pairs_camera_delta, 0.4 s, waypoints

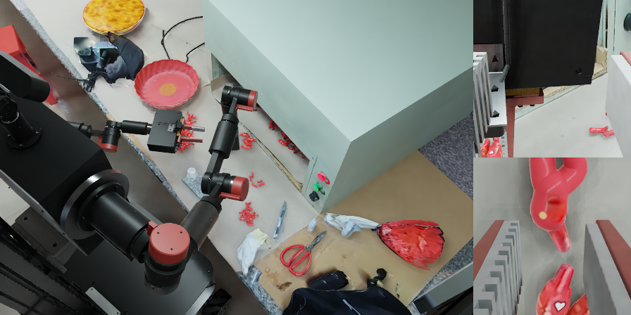R -10 -53 1456, 7 45 89, -5 -89 46, 18. L -122 -75 1347, 99 11 -6, -13 87 -48, 35. Camera 1248, 0 -54 -84

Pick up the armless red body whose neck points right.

R: position x=+3 y=+17 z=+28 rotation rx=-0.6 ry=+0.3 rz=+0.4 grip=+1 | L: position x=+0 y=+0 z=+0 rotation rx=+0.0 ry=+0.0 rz=+0.0 grip=-1
